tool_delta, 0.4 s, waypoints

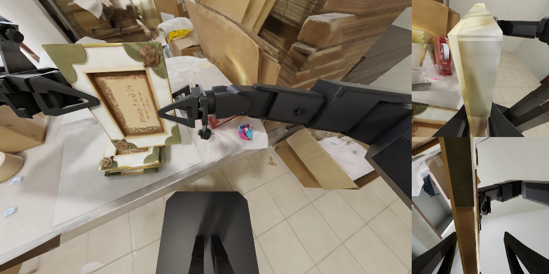R -90 195 192, -99 -1 -17, 16 -37 -91, 59. L -229 170 191, 97 25 6, 15 -34 -93, 20. Base. Camera 438, 1 86 50, 100 -2 0

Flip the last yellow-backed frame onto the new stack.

R499501511500500500498 L501501499500500500485 B500500500
